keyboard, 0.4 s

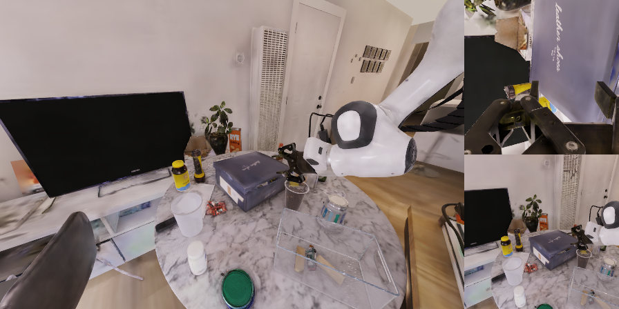R 169 295 500, -52 46 72, 26 89 -37, 63. Camera 527, -1 44 90, 100 3 0

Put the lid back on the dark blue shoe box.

> d2 r11 s3 z26
